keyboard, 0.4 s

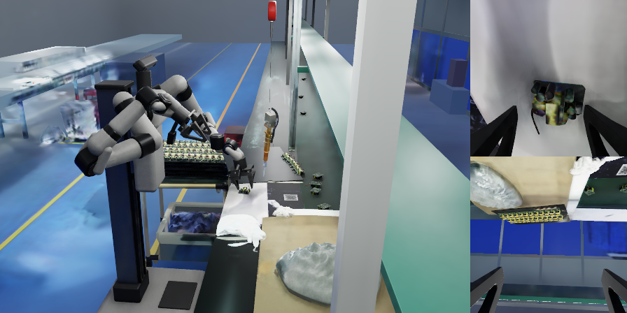R -103 451 1455, 78 62 -10, 12 1 99, 89. L 43 775 1736, 20 98 -5, -94 20 26, 59. Camera 804, 0 34 94, 100 0 0

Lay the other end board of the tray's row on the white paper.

R> x1 L> a3 r20 w21 z2
